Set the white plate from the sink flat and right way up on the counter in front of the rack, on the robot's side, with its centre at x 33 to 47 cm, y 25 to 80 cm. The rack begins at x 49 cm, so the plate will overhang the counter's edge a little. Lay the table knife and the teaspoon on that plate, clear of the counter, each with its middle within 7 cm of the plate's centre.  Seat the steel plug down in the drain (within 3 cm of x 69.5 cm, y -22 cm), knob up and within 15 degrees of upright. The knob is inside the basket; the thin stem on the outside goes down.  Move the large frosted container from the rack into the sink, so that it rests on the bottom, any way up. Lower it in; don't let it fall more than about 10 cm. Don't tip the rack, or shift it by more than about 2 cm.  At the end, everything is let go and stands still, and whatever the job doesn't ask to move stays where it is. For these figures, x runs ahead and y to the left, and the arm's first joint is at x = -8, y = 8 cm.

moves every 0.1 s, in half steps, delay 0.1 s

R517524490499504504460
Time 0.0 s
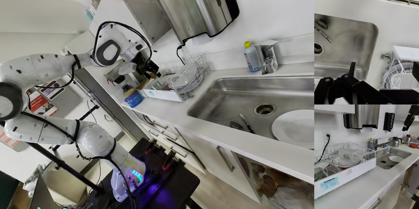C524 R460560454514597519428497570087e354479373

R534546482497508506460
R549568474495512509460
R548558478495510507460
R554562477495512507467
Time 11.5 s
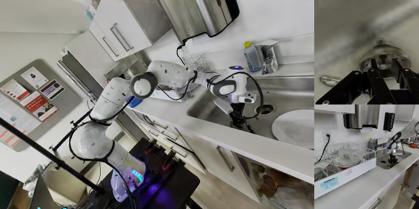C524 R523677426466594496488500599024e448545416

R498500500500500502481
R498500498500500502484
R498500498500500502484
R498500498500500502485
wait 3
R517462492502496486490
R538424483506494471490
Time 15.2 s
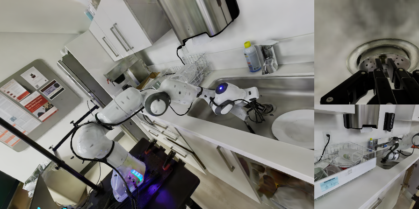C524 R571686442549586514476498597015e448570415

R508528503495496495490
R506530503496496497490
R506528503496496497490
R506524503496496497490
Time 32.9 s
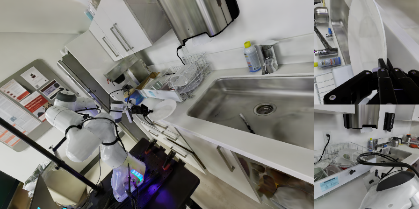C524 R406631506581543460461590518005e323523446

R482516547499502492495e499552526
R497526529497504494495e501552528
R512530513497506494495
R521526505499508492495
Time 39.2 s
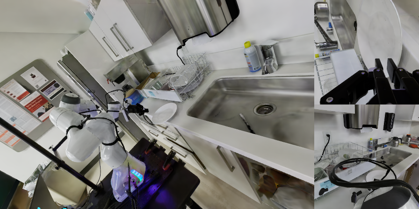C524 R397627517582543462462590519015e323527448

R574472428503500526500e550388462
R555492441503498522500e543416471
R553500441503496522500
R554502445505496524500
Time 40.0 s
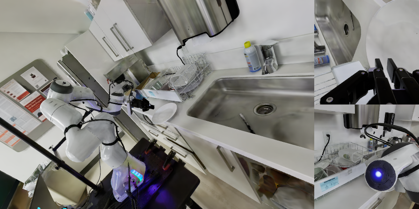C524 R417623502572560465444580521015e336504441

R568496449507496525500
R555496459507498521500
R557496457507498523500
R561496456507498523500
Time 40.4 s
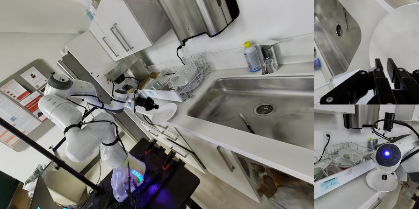C524 R425624496567567468437574522015e342498438

R571494453507498525500
R558494463506498519500e568458476
R562492460507498521500e573458473
R564492460509498523500
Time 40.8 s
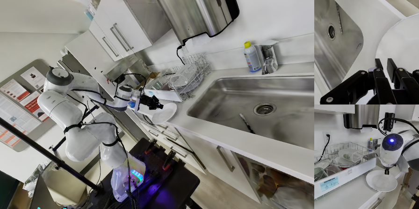C524 R434624489561574471429567522015e351493436

R575492454509498525500
R562492464506500519500
R566492462506500519500
R568492461507498521500
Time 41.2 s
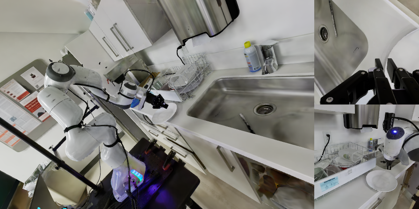C524 R444625482551582474421557524015e362488432

R579492456507496523500
R568492463506498517500
R570492461508498519500
R570492461509498521500
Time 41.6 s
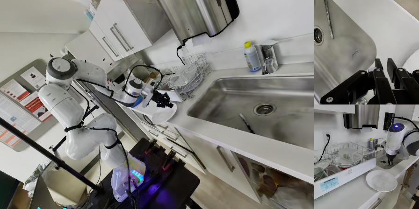C524 R454625475544587477416548523015e371486429

R577496456509498523500
R564496466506500519500
R568498463506500519500
R570502463506500519500
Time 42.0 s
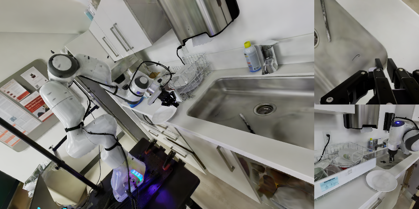C524 R462625469536591480411540523015e378484426

R582506460507498521500
R573504469506498515500
R579508468504498514500
R581514470504498514500
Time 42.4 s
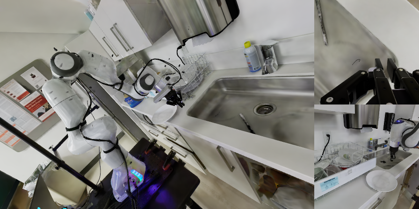C524 R470627463526595484407530523015e386484424

R588522465504498516500
R577522470501498510500
R580534466499498508500
R581544468499496508500
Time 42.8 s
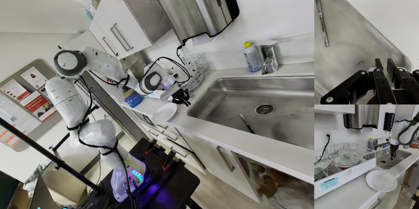C524 R481627457520597489405522522015e394486423

R589554467501496508500
R579548472
R583554470499498504500
R583560470499498506500
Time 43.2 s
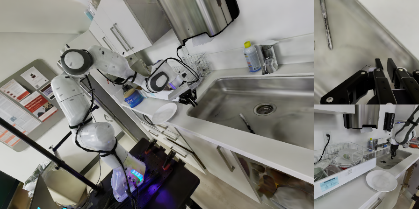C524 R490631452516598491404518519015e401489425

R589568469501496508500
R575560473501498506500
R579564470501498508500
R579568472501498508500
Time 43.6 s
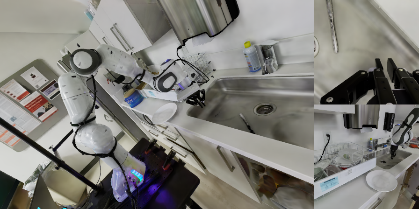C524 R498636448514599492403516518015e408494425

R585574469501496510500
R569566475501498510500
R569570471501498512500
R571572471502498514500
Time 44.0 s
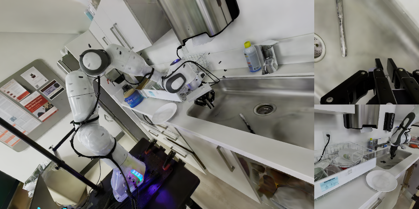C524 R509642443513599494402514515015e418500425

R577576470502496516500
R564568476502498514500
R565572474504498514500e575576489
R568576476504498514500e577582484
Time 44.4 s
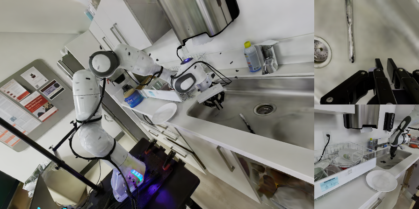C524 R518647439510599496401511513015e426506422

R571580473504496516500
R561572474504496514500
R555572475502496514500
R546568482502498514500
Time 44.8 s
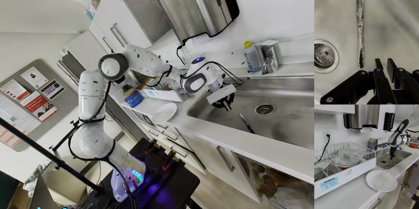C524 R526652435507600498401507512015e433512419

R539564487502498514500
R535560490501498512500
R529558490501498510500
R521554493501498510500
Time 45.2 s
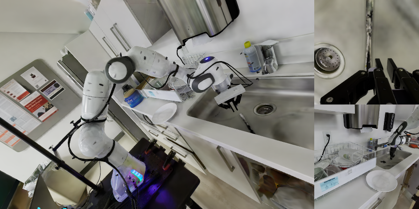C524 R533655432505600498401505510015e437518417

R515552494501498510500
R513550494503498512500
R513550494503498512500
R513550492503500512500
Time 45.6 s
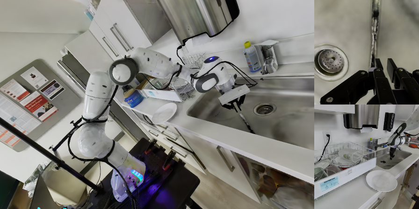C524 R536657431504600499401504509015e440521416

R507548495501500510500
R502546498501500510500
R496542502501500508500
R494540503501500508500
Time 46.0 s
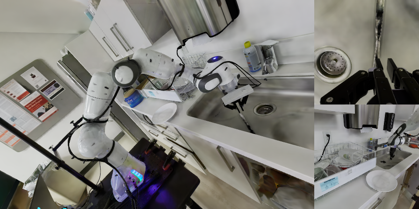C524 R538658430503600499400503509015e441523415

R492538503501500508500
R492538501501500508500
R494536501501500508500
R498528500
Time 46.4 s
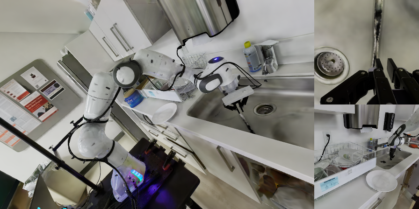C524 R537661430501600499400501509015e442525416

R502514500
R504502500
R504494498
R502492498
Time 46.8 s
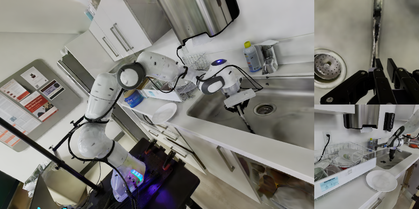C524 R537664431499600500400499509015e443528416

R498492496
R496496497
R494496499
R494496499
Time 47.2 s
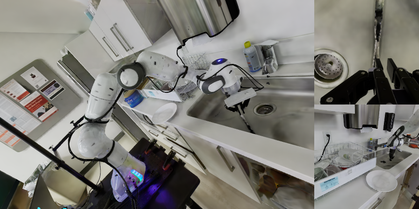C524 R538664430499600500400499509015e443528416

R494496501
R494496501
R494496501
R494496501
R494496501
R494498499
R494498499
R496498499
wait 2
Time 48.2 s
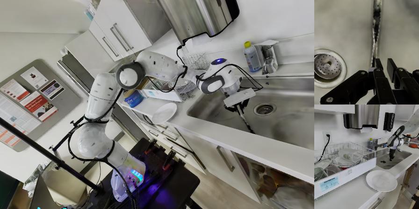C524 R537663430499600500400499509015e443528416

hold
hold
hold
R506532499500502498520
R508560499500504498520
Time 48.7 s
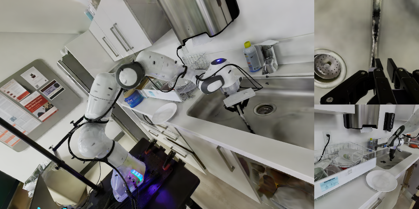C524 R536663430499600500400499509016e443528416

R510582501500506498518
R514580502500506496508
R523580505501506496500
R529572508501506496500
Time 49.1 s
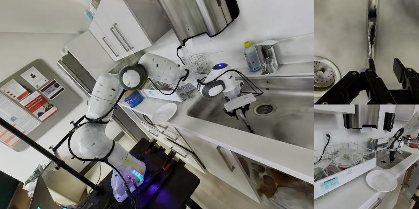C524 R534672429497600499401497510035e444532417

R531564510501506494500
R533556510503506494500
R531552510503506494500
R530546510503506494500
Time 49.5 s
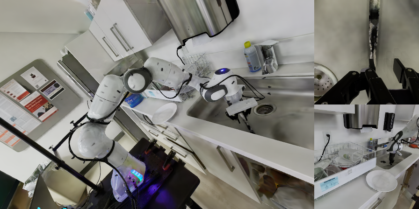C524 R535677429497600499401497511035e445537417

R529538508503506496500
R527536509503506496500
R527536509503506496500
R525536507503506496500
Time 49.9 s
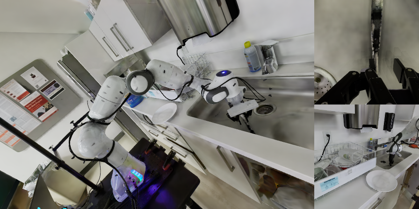C524 R535681429498600498401498511035e446540418

R523536507503506496500
R523532507503506496500
R523526507503504496500
R523522507503504496500
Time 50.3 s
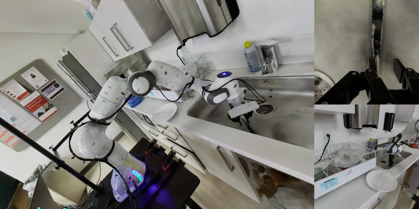C524 R535683429497600498401498511035e447542418

R523520507503504496500
R523520507503504496500
R521520507503504496500
R519518506503504496500
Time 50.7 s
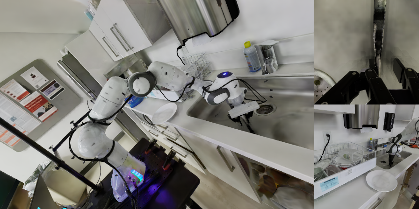C524 R536683430498600499401498512035e447543417

R515514504
R508508503
R504502503
hold
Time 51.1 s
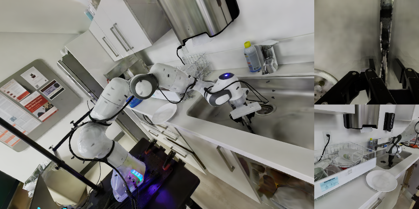C524 R538685430500600500401500513035e448546416

R496502500
R496502499
R494502499
R494502499498500500464
